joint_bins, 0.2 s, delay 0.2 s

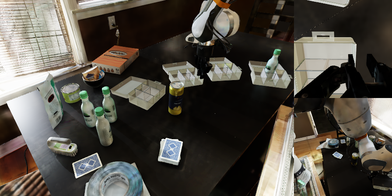R joints -36 34 2 -121 -3 155 -81, 475 -314 69, 0 0 -100, -77 64 0, 28. Camera 195 495 546, 49 -63 -60, -80 -60 -3

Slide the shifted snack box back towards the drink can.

128 130 128 129 128 129 128 81
